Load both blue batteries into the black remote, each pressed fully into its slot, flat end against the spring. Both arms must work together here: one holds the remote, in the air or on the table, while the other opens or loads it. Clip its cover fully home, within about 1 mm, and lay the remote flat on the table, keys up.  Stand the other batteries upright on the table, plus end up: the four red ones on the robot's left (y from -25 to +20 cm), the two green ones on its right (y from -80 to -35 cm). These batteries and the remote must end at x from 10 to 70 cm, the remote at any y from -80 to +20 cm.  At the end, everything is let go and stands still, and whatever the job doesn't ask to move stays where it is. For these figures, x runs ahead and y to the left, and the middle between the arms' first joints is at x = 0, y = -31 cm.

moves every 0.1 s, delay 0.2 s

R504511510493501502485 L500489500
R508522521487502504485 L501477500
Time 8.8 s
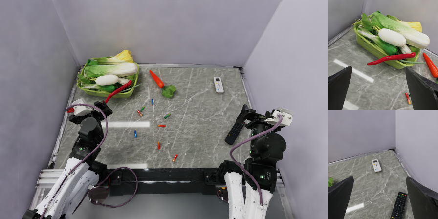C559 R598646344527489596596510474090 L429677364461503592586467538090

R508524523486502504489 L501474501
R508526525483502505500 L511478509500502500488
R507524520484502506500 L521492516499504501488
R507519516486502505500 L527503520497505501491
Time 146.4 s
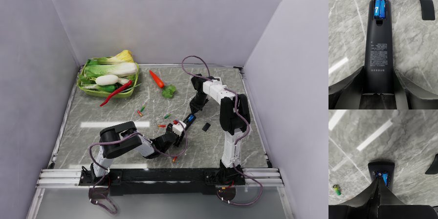C559 R555733387503600504578500437004 L533737358558534574579500439047

R491508490
R490510489
R491508491
R493506493
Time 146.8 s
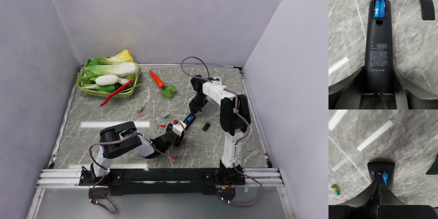C559 R554735385502600504578501438004 L533737358558534574579500439047

R495507493
R495508493
R495510493
R495510493
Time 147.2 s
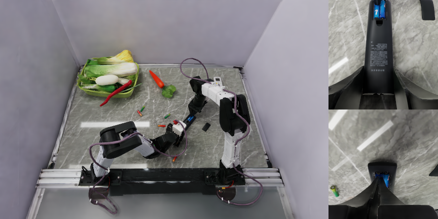C559 R553736385502600505578501438004 L533737358558534574579500439047

R495510493
R495510493
R495510493
R495510493
R495510493
R495510493
R495510493
R496499494
R497488495
R498478496
R498468498
R498459500
R499454502
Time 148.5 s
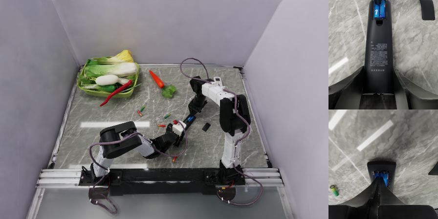C559 R553734385503600504578500438004 L533737358558534574579500439047

R509468488501501499519
R518482474502502497519
R521491466503502497514
R525492467507503496509
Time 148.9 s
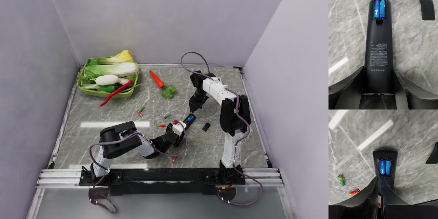C559 R553727385503600504578500438015 L533737358558534574579500439047

R525493476511504497509
R523495481512504497506
R521497484511503497500
R518498490511503497500
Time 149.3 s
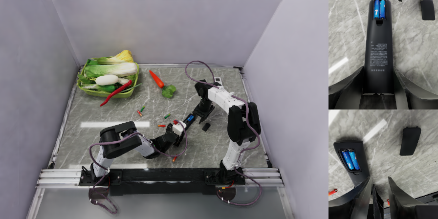C559 R562729369507600503577496436031 L533737358558534574579500439047

R516499493510503498500
R514498495509502498500
R511497498508502498500
R507495502507501499500
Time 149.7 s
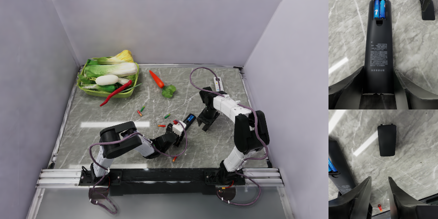C559 R566731364510599507576497435031 L533737358558534574579500439047

R505496504506501499500
R503498505505501499500
R503500505505501499500
R503502505505501499500
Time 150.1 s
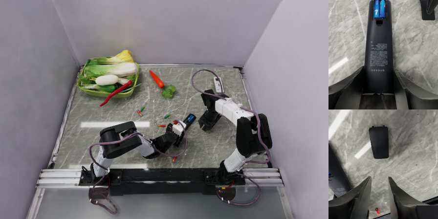C559 R568732362510599509575498434031 L533737358558534574579500439047

R502503505504501500500
R502501505504501500500
R502498505504500500500
R502497505503500500500
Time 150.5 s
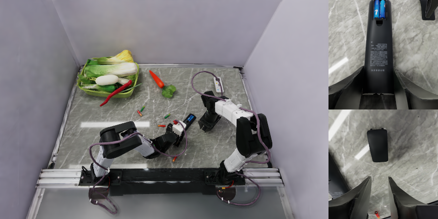C559 R568734362511599510575499434031 L533737358558534574579500439047

R502496504503500499500
R502496504
R501496504
R501496503
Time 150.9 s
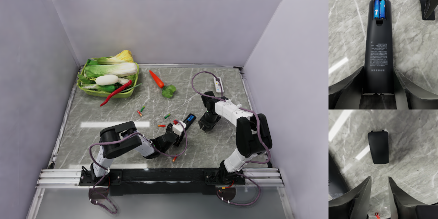C559 R569735363511599511575499434031 L533737358558534574579500439047

R501496502
R501496502
R500496502
R500498501
